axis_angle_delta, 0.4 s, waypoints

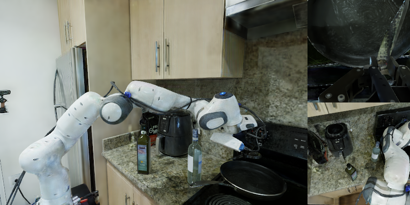R 736 -452 210, 46 -7 -88, 15 99 0, 23. Camera -33 -740 562, 61 78 -13, 79 -62 -1

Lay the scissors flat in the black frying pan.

position: 2.2 -2.7 -9.2; rotation: -0.10 -0.68 0.72 3.9; gripper: 0.0
